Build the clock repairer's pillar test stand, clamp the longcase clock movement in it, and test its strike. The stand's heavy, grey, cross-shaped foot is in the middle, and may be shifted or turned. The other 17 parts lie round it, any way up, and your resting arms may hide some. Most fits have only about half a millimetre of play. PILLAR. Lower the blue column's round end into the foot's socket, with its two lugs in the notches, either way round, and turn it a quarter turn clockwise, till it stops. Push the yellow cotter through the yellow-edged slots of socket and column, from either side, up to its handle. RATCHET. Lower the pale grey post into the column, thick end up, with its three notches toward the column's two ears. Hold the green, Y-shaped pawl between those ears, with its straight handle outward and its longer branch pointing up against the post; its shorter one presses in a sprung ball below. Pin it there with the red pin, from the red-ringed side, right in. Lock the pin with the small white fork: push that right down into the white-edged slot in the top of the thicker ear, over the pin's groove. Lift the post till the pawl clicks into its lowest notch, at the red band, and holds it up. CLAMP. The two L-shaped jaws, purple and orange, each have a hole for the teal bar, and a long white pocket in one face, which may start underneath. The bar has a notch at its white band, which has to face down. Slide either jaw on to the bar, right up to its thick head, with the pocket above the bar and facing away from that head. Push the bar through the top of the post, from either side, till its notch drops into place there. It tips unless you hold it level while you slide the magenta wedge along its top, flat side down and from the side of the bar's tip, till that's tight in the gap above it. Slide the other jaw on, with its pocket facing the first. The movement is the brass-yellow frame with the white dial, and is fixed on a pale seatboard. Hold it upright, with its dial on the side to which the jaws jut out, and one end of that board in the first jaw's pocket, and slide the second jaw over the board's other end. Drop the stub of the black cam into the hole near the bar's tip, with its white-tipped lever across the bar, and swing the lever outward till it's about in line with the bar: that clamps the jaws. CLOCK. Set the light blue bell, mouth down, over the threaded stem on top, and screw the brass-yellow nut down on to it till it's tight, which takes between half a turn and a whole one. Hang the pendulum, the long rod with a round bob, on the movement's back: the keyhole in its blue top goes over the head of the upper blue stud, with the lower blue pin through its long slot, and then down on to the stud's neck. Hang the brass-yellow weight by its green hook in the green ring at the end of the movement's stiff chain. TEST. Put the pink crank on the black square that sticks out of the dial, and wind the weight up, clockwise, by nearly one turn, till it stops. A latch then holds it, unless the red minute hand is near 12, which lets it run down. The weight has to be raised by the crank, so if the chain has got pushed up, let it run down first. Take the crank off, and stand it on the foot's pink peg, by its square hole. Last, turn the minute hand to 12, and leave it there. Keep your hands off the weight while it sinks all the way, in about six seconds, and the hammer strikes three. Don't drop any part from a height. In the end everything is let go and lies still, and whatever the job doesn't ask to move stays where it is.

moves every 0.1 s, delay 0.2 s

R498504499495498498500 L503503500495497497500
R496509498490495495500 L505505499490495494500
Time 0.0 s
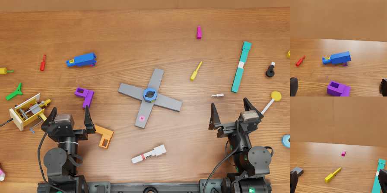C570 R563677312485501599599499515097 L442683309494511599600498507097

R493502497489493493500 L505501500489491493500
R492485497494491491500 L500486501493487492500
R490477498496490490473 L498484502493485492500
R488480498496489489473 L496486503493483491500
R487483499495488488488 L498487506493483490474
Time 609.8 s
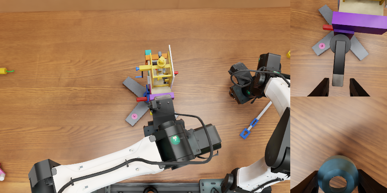C570 R585718335488595527587497549045 L509672294488583555598500520025

R497520489495500501490
R498519489495500501490
R498519489495500501490
R497519489495500501490
R498515491496500500490
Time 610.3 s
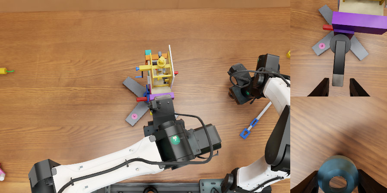C570 R585720335488596526587498549045 L509672294488583555598500520025

R499508495
R500503499
hold
hold
hold
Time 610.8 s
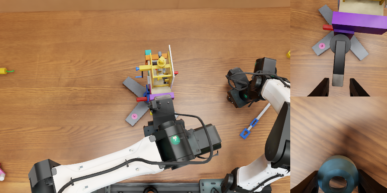C570 R584724332487597523587500549045 L509672294488583555598500520025

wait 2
R500502500
R500503501
R500505500
R500505500
R500504499
hold
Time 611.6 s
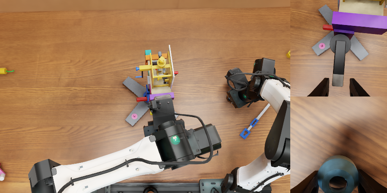C570 R584725333488597523587499550045 L509672294488583555598500520025

hold
hold
R500500500500500500522
R500500499500500500522
R500500499500500500518
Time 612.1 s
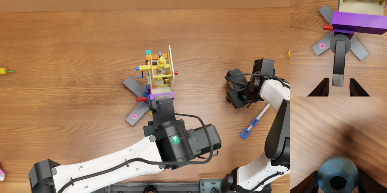C570 R584726332488597523587500550045 L509672294488583555598500520025

hold
L512494507500503499540
R500498501 L524488514501506498540
R500498501 L534483518501508497532
L539489522501510498514
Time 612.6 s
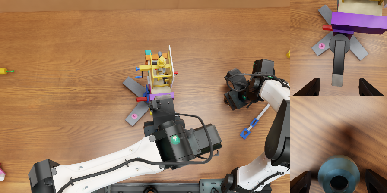C570 R584726332488597522587500550066 L510671294490583555598500519055

L541494523501512499506
L542496522501513499500
R502493499 L542499522502514500500
R503487497 L543502522503514499500
R504481497 L542504522503514500500
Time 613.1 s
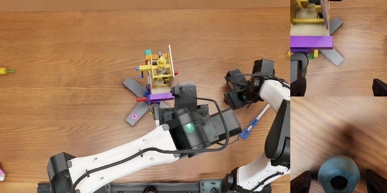C570 R584726332488597522587500550066 L526666302502581558600493506078

R507473499 L541509521503515501500
R510466503504500499500 L542513521504515500500
R513462506505500499500 L541515521504515501500
R526463509506500501500 L538521519505515502500
R536466509506500502500 L537525519506515501500
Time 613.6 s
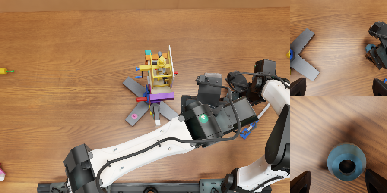C570 R584722328486598517587503550066 L543668310517577562599488488078

R541469509506499503500 L534529517506515502500
R540470507506497504500 L528540515505514506500
R539474504505496505500 L527548513505513507500
R538477501504496506500 L526550512506513506500
R535479499505496506500 L523551511506513506500
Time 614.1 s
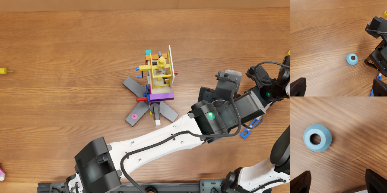C570 R598711328484597519588505546066 L559673317533568566594484470078

R532480499506497505500 L520553510506512506500
R530480499506497505500 L518554509506511507500
R520485501506497503500 L516557507507511507500
R511491504505497502500 L515558506507511507500
R503494504504497502500 L513558505507510507500
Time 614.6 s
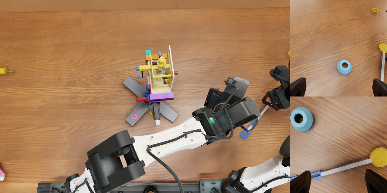C570 R611705325478595521588510546066 L569687321543559568589487455078

R503494505503498502500 L512559503507510507500
R503495504503499501500 L509556501506509506500
R504495504503499501500 L507552499505508507500
R503496503 L505546498503507506500
R503497502 L504535498502505505500
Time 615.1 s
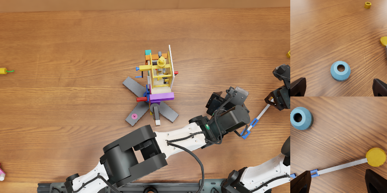C570 R612704325477595522587510549066 L575704323550551570583493445078

L504531501501504505500
L505527503500503504500
L506526504500503503500
L507521506500503501500
L508515507
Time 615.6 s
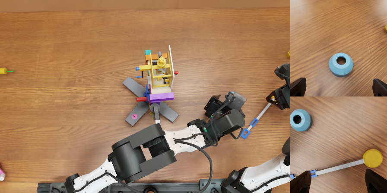C570 R613703326476594524586509550066 L576713323551551570581499442078

L508513509501502500500
L509512509
L509512509
L507510507
L506507507
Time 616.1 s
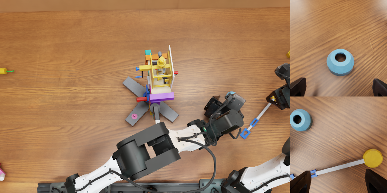C570 R613703326476594524586509550066 L578717324551551569580500440078

L505506506
L505505506
L505506505
L505506505
L503506504
L502504502
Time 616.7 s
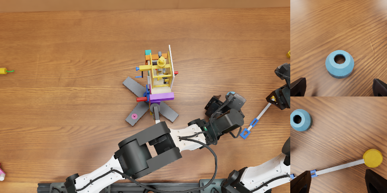C570 R613703326476594524586509550066 L579718325552550569580500440078

L502501501
hold
hold
hold
hold
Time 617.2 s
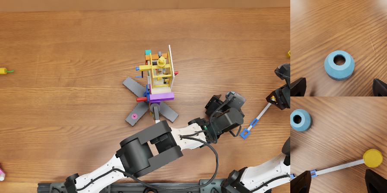C570 R613703326476594524586509550066 L579719326552551569580500439078

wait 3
L504504506
L508508511
L507509510500499501500
L504510509
L504508507
L504507508
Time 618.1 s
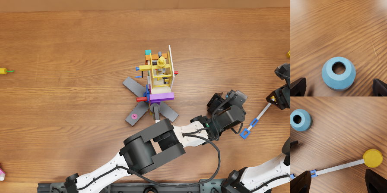C570 R613703326476594524586509550066 L582721329552550569580499440078

L503507507
L501507504
L501507504
L502507504
L503507505
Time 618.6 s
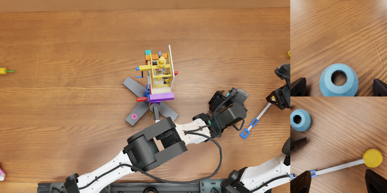C570 R613703326476594524586509550066 L584723332552549570580499440078

L501506504
L500505502
L499504500
L499503499
L498504499
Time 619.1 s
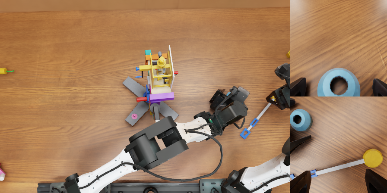C570 R613703326476594524586509550066 L585724333552549570580499440078

L498504499
L499503499
L499502500
hold
hold
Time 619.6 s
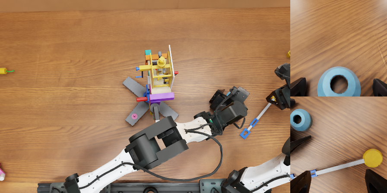C570 R613703326476594524586509549066 L585725333552550569580500440078

hold
L500500500500500500460
L500500500500500500460
L500500500500500500460
L500500500500500500460
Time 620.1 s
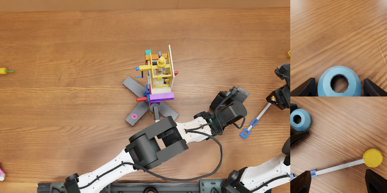C570 R613703326476594524586509549066 L585725333552551569580500440051

L500500500500500500460
L500500500500500500460
L500493500
L501486500
L501481499
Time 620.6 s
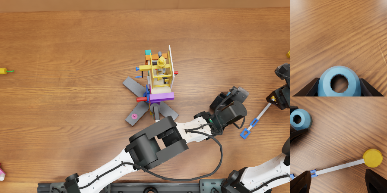C570 R613703326476594524586509549066 L585725333551551569580500440045

L500475499
L500475499
L501476500502500497490
L502476500502500497490
L501476500502500497490
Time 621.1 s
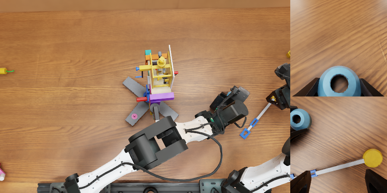C570 R613703326476594524586509549066 L585725333550553568580502440045

L502476500502500497490
L502476500502500497490
L501477500502500497490
L501482500501500497490
L499493499
L498503498
L498508498
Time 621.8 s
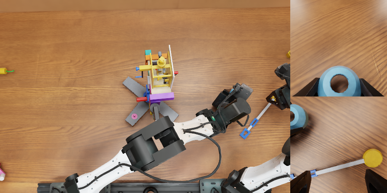C570 R613703326476594524586509549066 L586718334552550569580500440045

L499505499
L500503499
L500503499
L501503500
L501502500
L501502500
L501502500
L501502500
L501502500
L501502500
L501502500
L501502500
L500502500
L494480499499503503490
L487457499499507506490
L480434499499510506490
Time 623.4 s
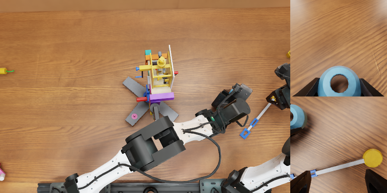C570 R613703326476594524586509549066 L585719333552551569580501440045

L479410503501512503490
L486429503502509501490
L483440500501510502490
L477450496499512506490
L471438496500514505490
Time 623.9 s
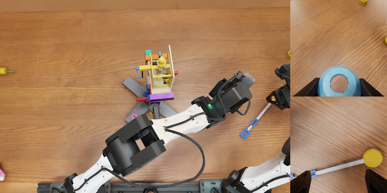C570 R613703326476594524586509549066 L577699333553558562574504433045

L470419500502514501490
L482432500503511498490
L482435498503512498490
L475441494501514501490
L466434495501515501490
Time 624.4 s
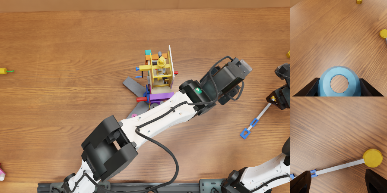C570 R613703326476594524586509549066 L566681333555565552565506424045

L463419498503516497490
L477433497504513495490
L476438494504514495490
L469446491502515498490
L458442492502517497490
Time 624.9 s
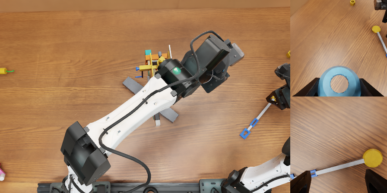C570 R613703326476594524586509549066 L553661332559568542554505416045

L454431493504518494490
L452430489505520491490
L452434487506522490490
L456450486506522489490
L461462486507522487490
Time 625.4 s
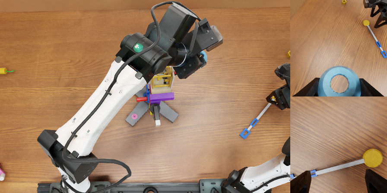C570 R613703326476594524586509549066 L534644332565570530542500409045

L464470483506522488490
L468486481506521487490
L475497484507519487490
L481503484506517487490
L489500485505514490490
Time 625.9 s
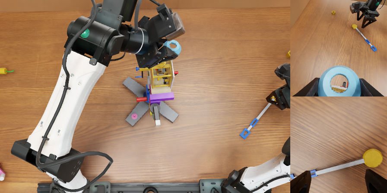C570 R613703326476594524586509549066 L516635332578559519525499403045

L495501486505511492490
L498502488505508494490
L497504489503506496490
L497502490502505497490
L497501492502504497490
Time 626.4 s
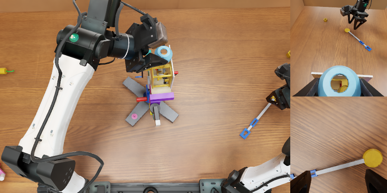C570 R613703326476594524586509549066 L512639330585551512514501401045

L498501493503503497490
L498502493502502498490
L498503492502502498490
L498502492501502498490
L498499492
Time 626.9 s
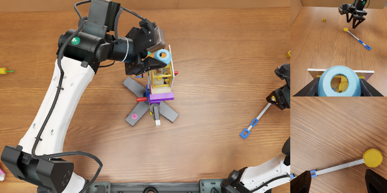C570 R613703326476594524586509549066 L512642330586550511512502401045

L497497493
L498497493
L498497493
L498497493
L498497495
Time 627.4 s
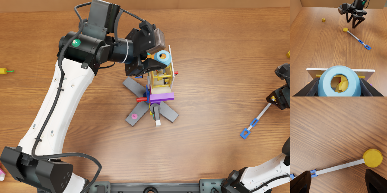C570 R613703326476594524586509549066 L512643330586550511512502401045

L498498496
L499499497
hold
hold
hold
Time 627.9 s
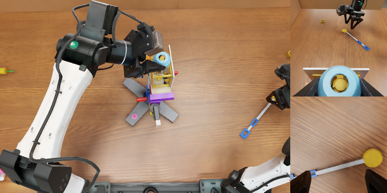C570 R613703326476594524586509549066 L511642328587549510511502401045

hold
L500502500
L500503500
L500503501
L501503501
L501503501
L501503502
L501505503
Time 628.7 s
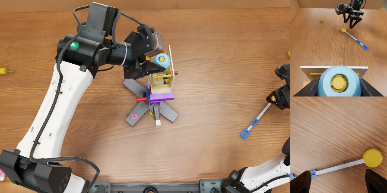C570 R613703326476594524586509549066 L511643328587549510510501401045

L501506503
L500506503
L500506503
L500506504
L500506504
